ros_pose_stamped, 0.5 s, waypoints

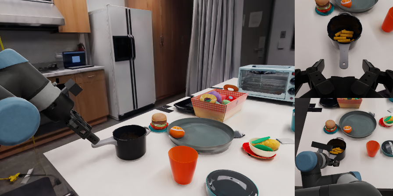R 324 176 107, 58 -8 -81, -15 -99 0, 85. Camera 154 -330 356, 59 76 -27, 78 -62 -5
pose: {position: {x: 0.3243, y: 0.1764, z: 0.1067}, orientation: {x: 0.948, y: -0.070, z: 0.310, w: 0.021}}
gripper: {position: 0.0849}

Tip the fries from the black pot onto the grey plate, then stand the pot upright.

pose: {position: {x: 0.3214, y: 0.1758, z: 0.1037}, orientation: {x: 0.949, y: -0.070, z: 0.307, w: 0.023}}
